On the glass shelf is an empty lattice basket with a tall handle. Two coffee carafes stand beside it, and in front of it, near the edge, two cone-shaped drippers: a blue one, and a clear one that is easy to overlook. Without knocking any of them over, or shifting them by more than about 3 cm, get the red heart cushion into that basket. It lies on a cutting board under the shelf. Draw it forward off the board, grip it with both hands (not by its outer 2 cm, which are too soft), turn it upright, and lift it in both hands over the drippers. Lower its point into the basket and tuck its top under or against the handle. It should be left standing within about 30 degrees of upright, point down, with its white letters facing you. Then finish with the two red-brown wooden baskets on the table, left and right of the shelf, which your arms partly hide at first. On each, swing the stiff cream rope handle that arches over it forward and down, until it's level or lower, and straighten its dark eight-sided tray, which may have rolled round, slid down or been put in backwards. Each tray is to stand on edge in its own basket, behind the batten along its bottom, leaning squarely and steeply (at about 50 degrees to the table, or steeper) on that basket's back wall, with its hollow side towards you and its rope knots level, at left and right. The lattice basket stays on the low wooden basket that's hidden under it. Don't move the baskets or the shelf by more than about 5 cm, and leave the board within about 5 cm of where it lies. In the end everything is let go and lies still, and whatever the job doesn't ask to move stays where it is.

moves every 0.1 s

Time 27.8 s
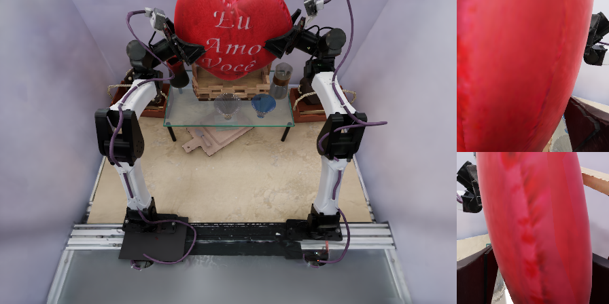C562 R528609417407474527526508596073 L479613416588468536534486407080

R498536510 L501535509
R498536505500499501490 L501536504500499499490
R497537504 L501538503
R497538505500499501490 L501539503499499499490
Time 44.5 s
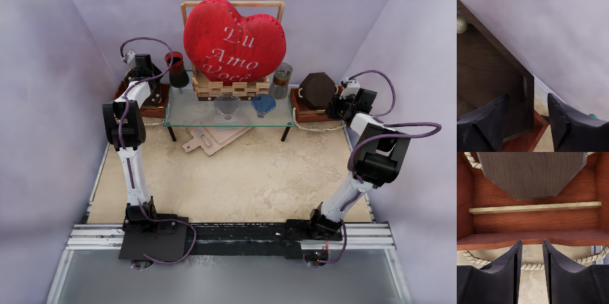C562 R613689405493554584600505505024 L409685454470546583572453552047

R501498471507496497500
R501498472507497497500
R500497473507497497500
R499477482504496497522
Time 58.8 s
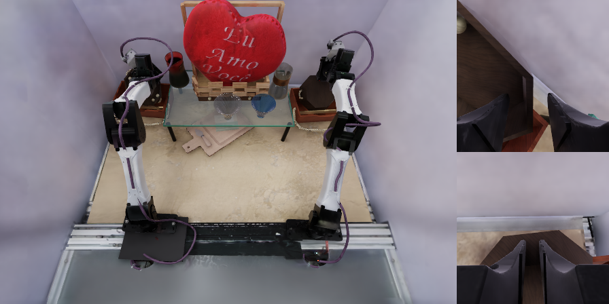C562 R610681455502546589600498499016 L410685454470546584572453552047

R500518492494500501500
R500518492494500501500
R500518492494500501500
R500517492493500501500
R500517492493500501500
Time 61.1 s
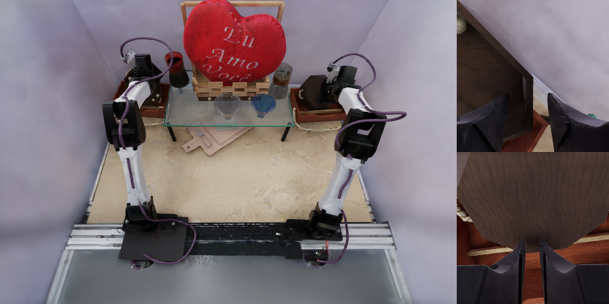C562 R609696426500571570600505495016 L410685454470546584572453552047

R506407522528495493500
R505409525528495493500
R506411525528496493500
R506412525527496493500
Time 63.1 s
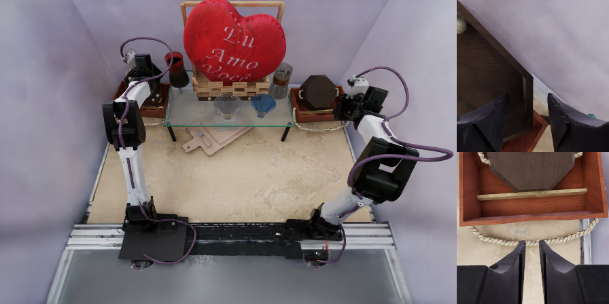C562 R613679395497555583600501503016 L410685454470546584572453552047

R505518480505499498500
R504495490505498498530
R503474499504497498530
R501448515504495498521
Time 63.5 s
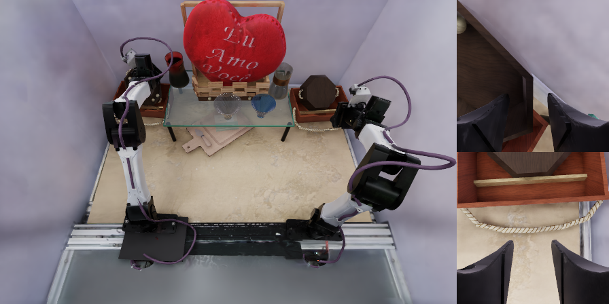C562 R614679389496555584600501504046 L410685454470546584572453552047

R499433524502494499500
R499449520501495499500
R497481510498497501500
R495519500493498504500
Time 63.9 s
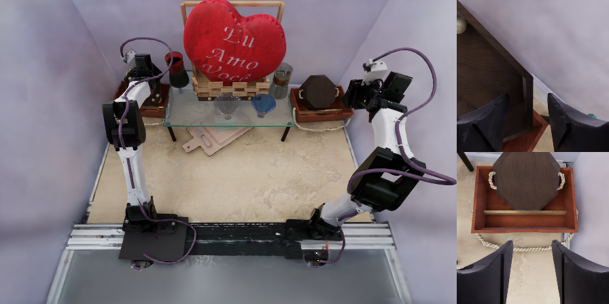C562 R616657395496547588600495507046 L410685454470546584572453552047

R494530498491499505500
R496525502494500503500
R498523504495500503500
R498520504496500502500
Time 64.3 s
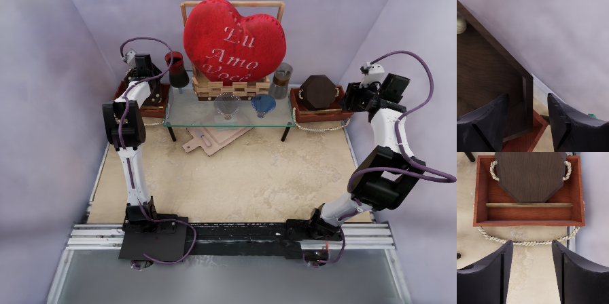C562 R615660394494551586600498508046 L410685454470546584572453552047

R498515504497500502500
R498506503
R499498502
R501496502
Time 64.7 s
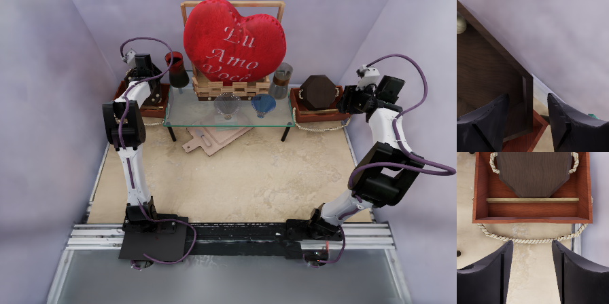C562 R614665394493554584600500509046 L410685454470546584572453552047

R502495501
R502495501
R502496501
R501496501
R501496501
R502496501
R501497501
R501497500
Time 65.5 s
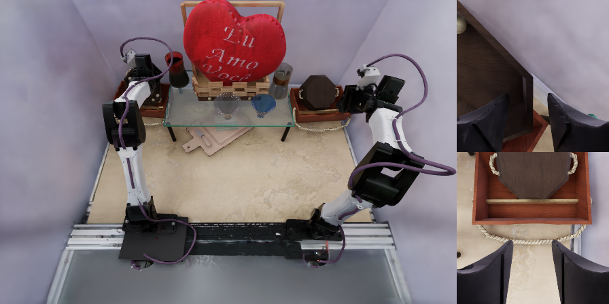C562 R614665395493554584600500508046 L410685454470546584572453552047

R501497500
R500510508498500499482
R499523516496500499482
R498531520495500499487
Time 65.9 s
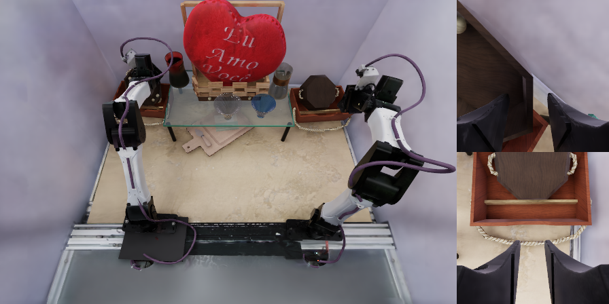C562 R614667396493555583600500508029 L410685454470546584572453552047

R498540525493500499500
R500538527494500499500
R502530526496501498500
R502528528497501498500
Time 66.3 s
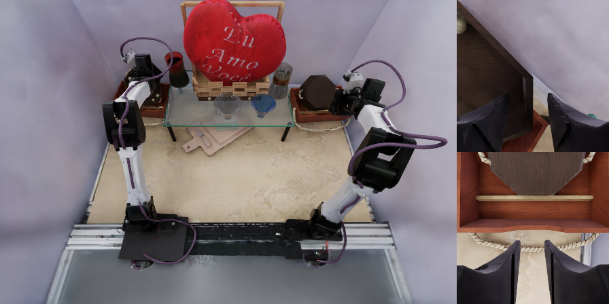C562 R613680402493561579600501509029 L410685454470546584572453552047

R502529529496501498500
R502527528497500498500
R501532528496500499500
R500535525496500499500
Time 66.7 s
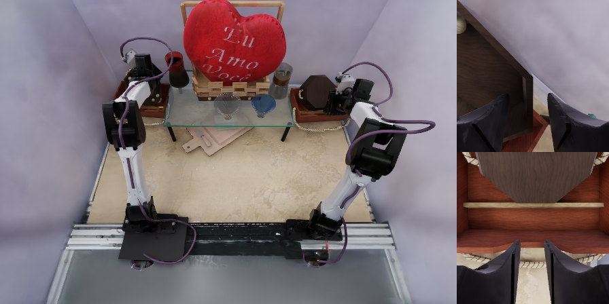C562 R612690409493565575600500509029 L410685454470546584572453552047

R501526521
R500525519
R501523517
R502515516
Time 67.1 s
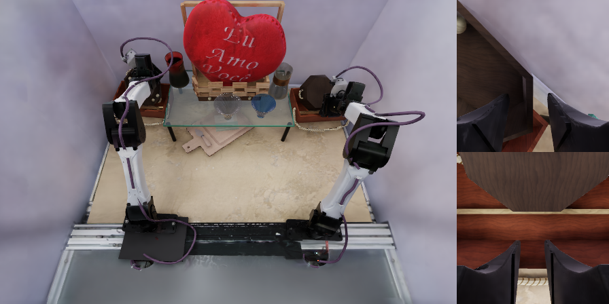C562 R612701413493568573600501509029 L410685454470546584572453552047

R501516518
R500514517
R499515516
R499513516
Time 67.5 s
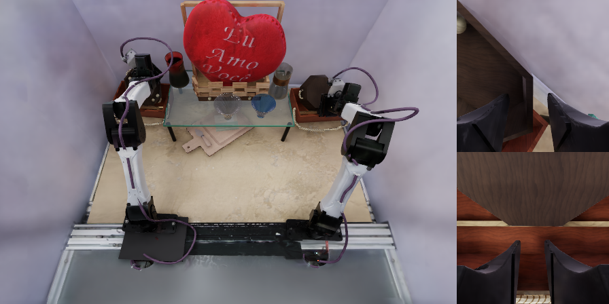C562 R612704417493566574600500509029 L410685454470546584572453552047

R500510514
R500508513
R500506509
R499504509
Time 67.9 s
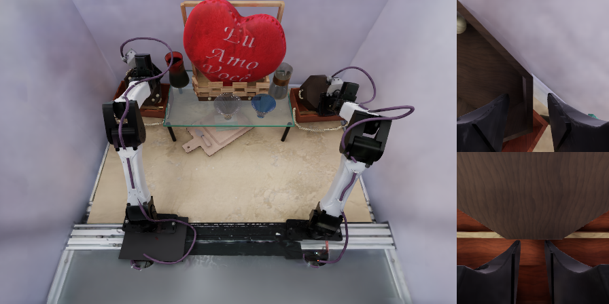C562 R612705421494566575600499509028 L410685454470546584572453552047

R498504509
R498504510
R497505511
R497503510
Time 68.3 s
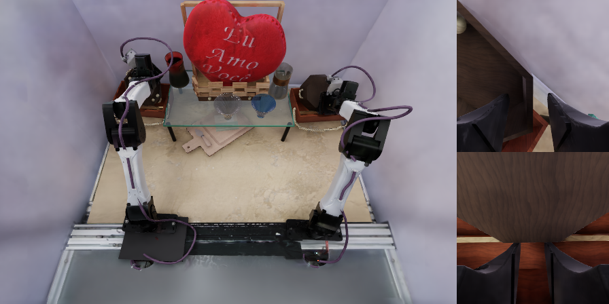C562 R613706422495567574600499507028 L410685454470546584572453552047

R496501508
R496500508
R496500507
R496500507
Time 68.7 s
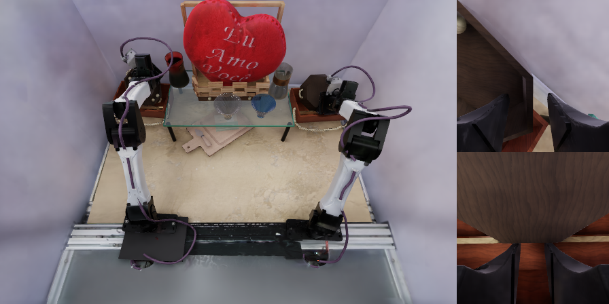C562 R613706422495568573600500507028 L410685454470546584572453552047

R496500507
R496499507
R496499506
R497498504
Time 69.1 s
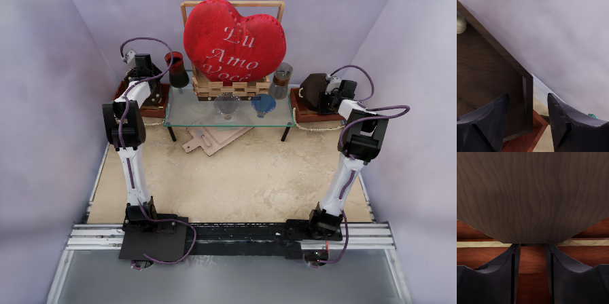C562 R613707423495568573600499508028 L410685454470546584572453552047

R498498503
R499498502
R499498502
R499498502
R499498501
R499498502
R499498502
R499498501
R499498501
R499499501
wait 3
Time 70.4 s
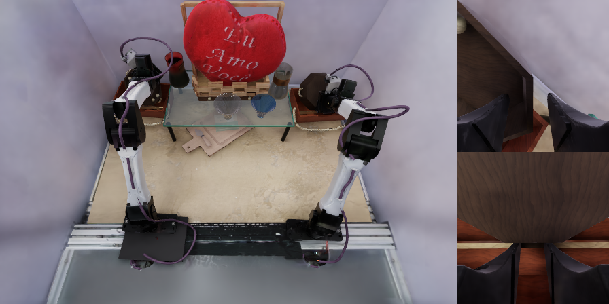C562 R612707424494567574600500508028 L410685454470546584572453552047

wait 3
R500503504
R500506508
R500507513
R500508515501501500500
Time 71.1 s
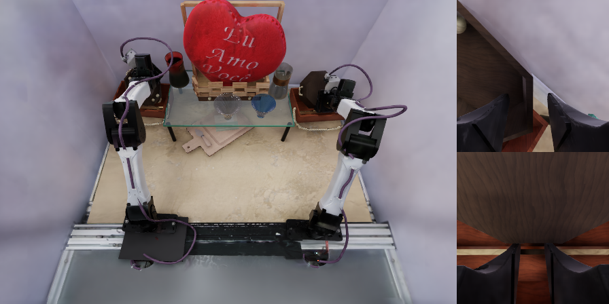C562 R612707426493567574600500509028 L410685454470546584572453552047

R500508515502501500500
R500507514
R501503511
R502501508
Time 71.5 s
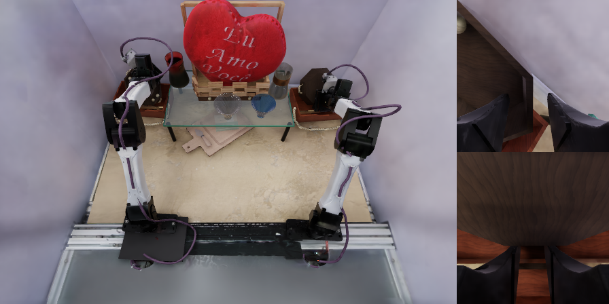C562 R611710430493566575600500510028 L410685454470546584572453552047

R503489496
R504478487501502499500
R504461487504502499500
R504445487507502500500
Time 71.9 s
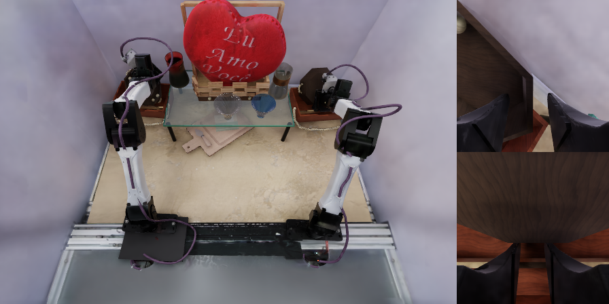C562 R610708430492564576599500510028 L410685454470546584572453552047

R505430492510502500500
R507425495511503500500
R508430497510503501500
R509437497509504502500
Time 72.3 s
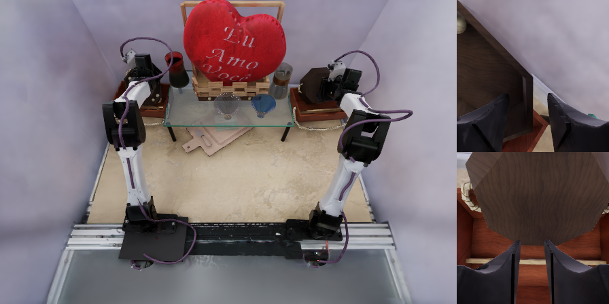C562 R609689432491554584599498512028 L410685454470546584572453552047

R509444504507504502500
R510447508507505502500
R510450513506505501500
R508460515503505502500
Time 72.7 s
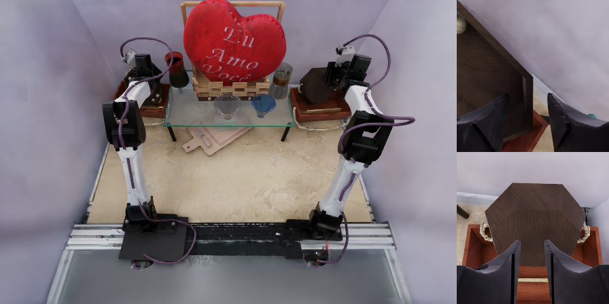C562 R610668439491539592599496511028 L410685454470546584572453552047

R506485506498504502500
R505511498492504503500
R505533489487504504500
R508535488487505504500
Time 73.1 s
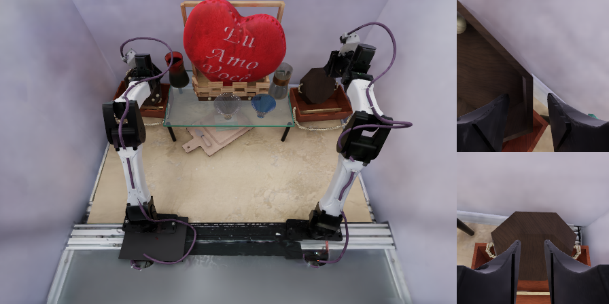C562 R609660443491534594599495512028 L410685454470546584572453552047

R508530488488505503500
R509525489489505503500
R508523490490504502500
R508520491492504502500
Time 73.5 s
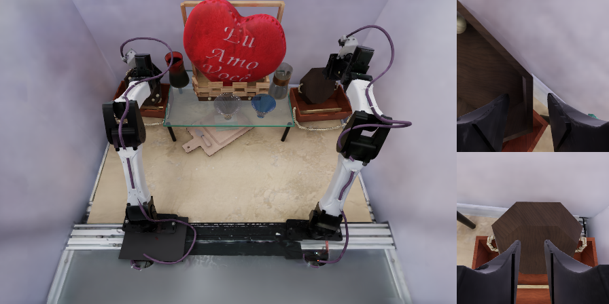C562 R608665441490540591599499511028 L410685454470546584572453552047

R508513494495503501500
R506506496498502500500
R504503498
R504501499
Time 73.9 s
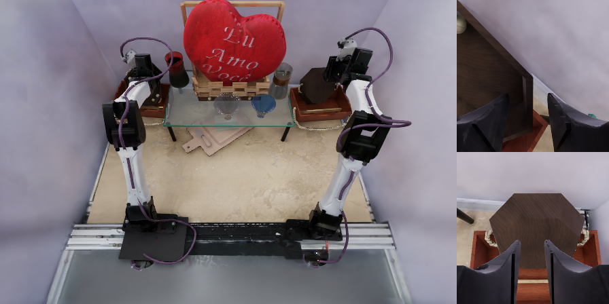C562 R609667440492543590600500509028 L410685454470546584572453552047

R503501499
R502499500
hold
R500497501
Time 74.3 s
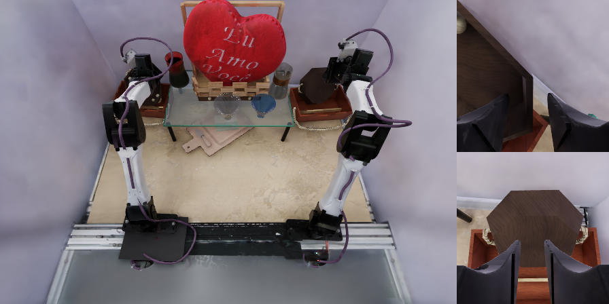C562 R610668440492543590600500509028 L410685454470546584572453552047

R499497501
R499497501
R499497501
R499496501
R500495501
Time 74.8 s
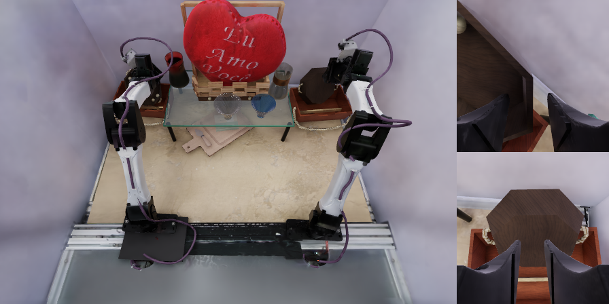C562 R610668440492544590600500509028 L410685454470546584572453552047

R499496501
R499496501
R499497501
R499497500
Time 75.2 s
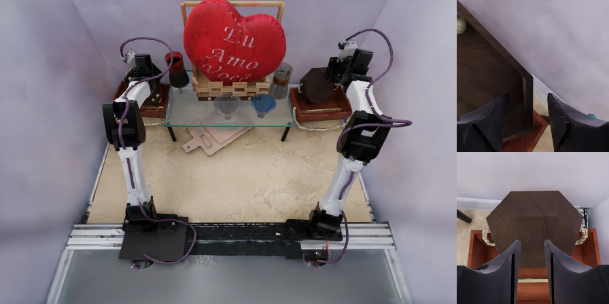C562 R610668440492543590600500509028 L410685454470546584572453552047

R499497500
R499498500
R500499508
R501500516501500500500
R502501524502500500500
R502506527502501501500
R500513524
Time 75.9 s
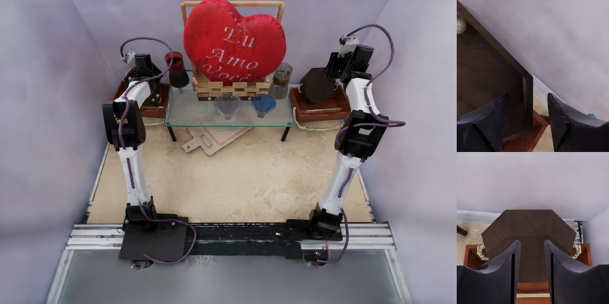C562 R612666446493538592600498509028 L410685454470546584572453552047

R498515522
R496512519
R493511516
R491513512497500502500
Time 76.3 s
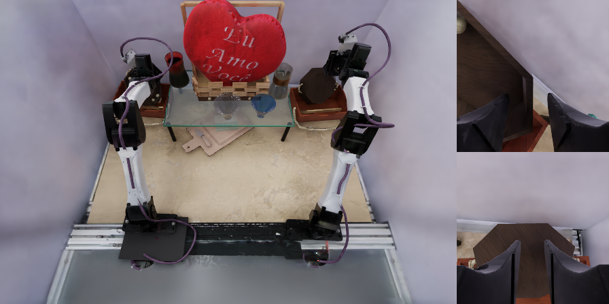C562 R613667453493537593600498508028 L410685454470546584572453552047

R491514511496500502500
R492514507496500502500
R494513504496500501500
R494517498495500502500
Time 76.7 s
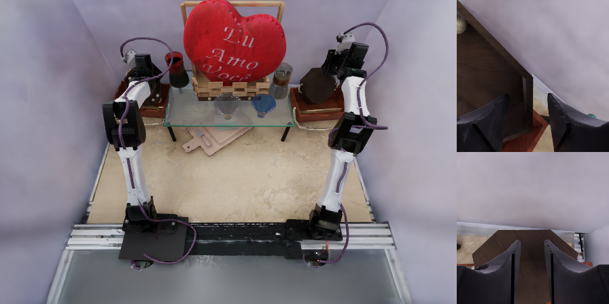C562 R612669455493537593600498509028 L410685454470546584572453552047

R494519496495500501500
R495522493494500501500
R495519490495500501500
R495512486496501500500
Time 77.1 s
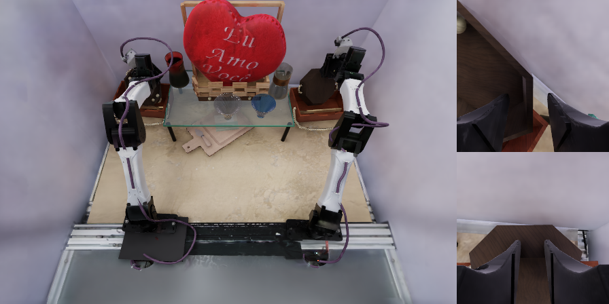C562 R612673455492538592600499509028 L410685454470546584572453552047

R496513481494501500500
R497511476493501501500
R498510474493500501500
R500509467493500501500
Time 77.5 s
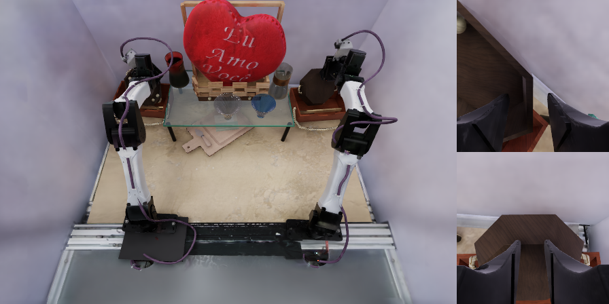C562 R611675449492539592600499509028 L410685454470546584572453552047

R501506462493500501500
R503491460
R506472461503500498500
R507462463507499497500
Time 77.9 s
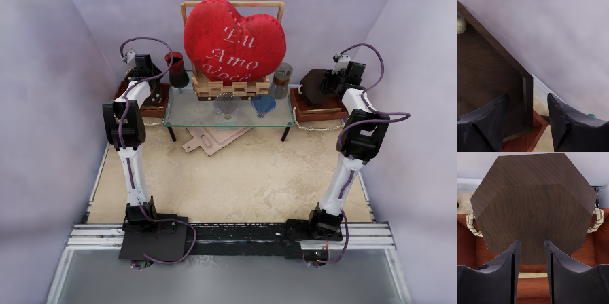C562 R611682436493549587600503507028 L410685454470546584572453552047

R505462464509499497500
R504471465508498497500
R503482464506498498500
R502490465505498498500
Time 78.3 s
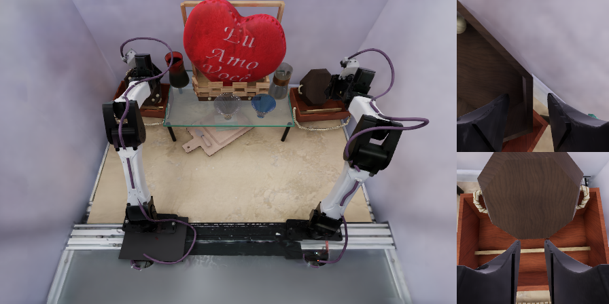C562 R613678423494546588600501506028 L410685454470546584572453552047

R503494465504498498500
R502496466505498498500
R503496467505497498500
R502497468506497498500
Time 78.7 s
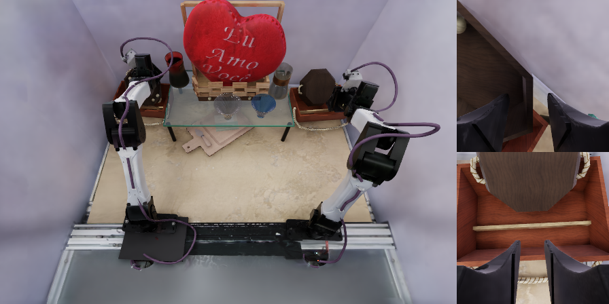C562 R614682411494547588600502506028 L410685454470546584572453552047

R503499469505497498500
R502502471505497498500
R501503472505497498500
R501503472505497498500
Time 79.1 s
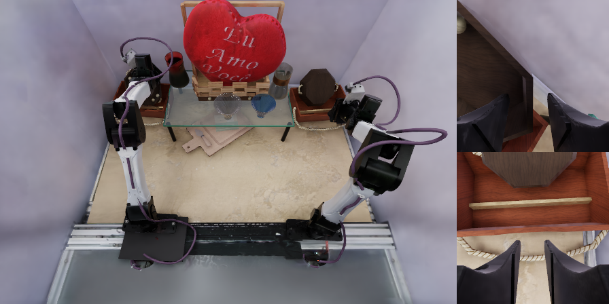C562 R615687400494546588600502506028 L410685454470546584572453552047

R501501472505497498500
R499476485502497497518
R497452497499497497518
R494429511496497497513
